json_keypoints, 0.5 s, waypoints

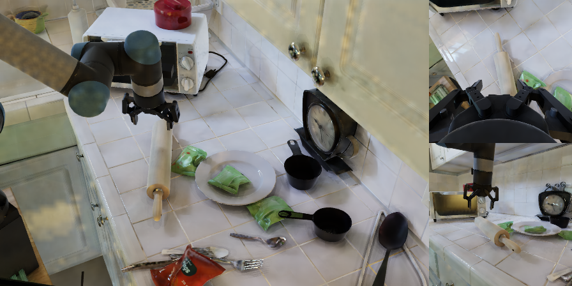R 437 -176 116, 21 21 -96, 49 -87 -9, 85. Camera -287 -983 903, 60 50 -62, 63 -78 -1
{"arm": {"points": [412.7, -201.4, 231.1, 411.8, -130.5, 120.9, 463.2, -221.5, 111.9]}}

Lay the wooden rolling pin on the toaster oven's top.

{"arm": {"points": [404.2, -230.5, 191.7, 400.3, -163.8, 79.1, 469.2, -242.9, 78.7]}}
